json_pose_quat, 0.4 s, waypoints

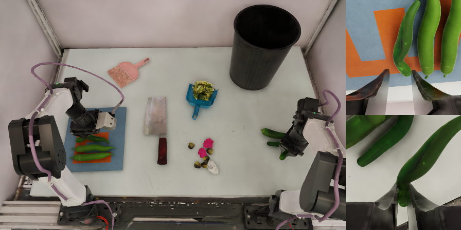R 218 -369 56, 18 -17 -97, -66 -75 1, 10. L 283 350 65, -2 -18 -98, -100 5 1, 29. Camera -174 6 968, 51 3 -86, 2 -100 -2
{"right": {"position": [0.218, -0.369, 0.056], "rotation": [0.047, 0.928, -0.352, 0.116], "gripper": 0.010}, "left": {"position": [0.283, 0.350, 0.065], "rotation": [0.070, 0.687, -0.721, 0.057], "gripper": 0.029}}

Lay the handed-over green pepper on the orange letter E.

{"right": {"position": [0.230, -0.320, 0.114], "rotation": [-0.118, 0.946, -0.238, 0.184], "gripper": 0.000}, "left": {"position": [0.298, 0.259, 0.141], "rotation": [0.081, 0.691, -0.716, 0.062], "gripper": 0.060}}
